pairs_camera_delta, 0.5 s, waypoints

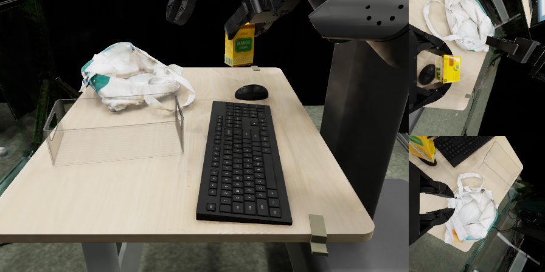R -78 -320 1004, -38 92 13, -64 -36 68, 28. L 93 -260 935, -33 27 91, 90 -21 39, 61. Camera 378, 0 -88 -47

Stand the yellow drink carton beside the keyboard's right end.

R: position x=+17 y=-34 z=+58 rotation rx=+2.2 ry=-5.4 rz=-5.4 grip=+2 | L: position x=+41 y=-10 z=+114 rotation rx=-0.5 ry=+17.7 rz=+9.7 grip=-40
